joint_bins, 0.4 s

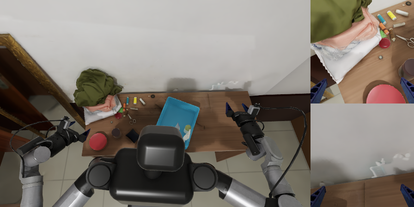R joints 72 -77 -57 -124 -22 -8 -9, 394 -457 252, 96 14 -25, 8 -97 -22, 103. L joints 66 50 69 -130 126 53 137, 237 415 204, 74 -32 -59, -38 -92 1, 103. Camera -43 -9 1136, 43 1 -90, 4 -100 1

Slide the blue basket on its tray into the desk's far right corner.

119 65 114 128 45 205 123 255 128 128 128 128 128 128 128 255
